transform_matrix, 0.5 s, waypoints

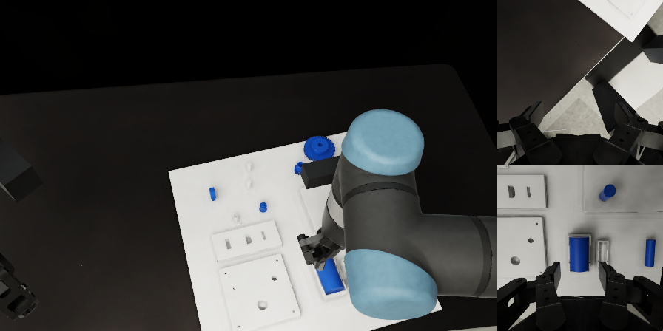R 430 -148 104, 0 1 -100, 24 -97 -1, 46. L 331 242 300, -2 -1 -100, -67 -75 2, 85. Camera 153 -10 755, 57 -1 -82, -2 -100 0
right matrix: 0.970 0.242 0.003 0.430 0.242 -0.970 0.008 -0.148 0.005 -0.007 -1.000 0.104; gripper: 0.046
left matrix: 0.745 -0.667 -0.023 0.331 -0.667 -0.745 -0.007 0.242 -0.012 0.020 -1.000 0.300; gripper: 0.085

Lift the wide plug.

right matrix: 0.825 0.217 0.521 0.619 0.156 -0.975 0.158 -0.202 0.543 -0.049 -0.838 0.072
left matrix: 0.745 -0.667 -0.023 0.331 -0.667 -0.745 -0.007 0.242 -0.012 0.021 -1.000 0.300
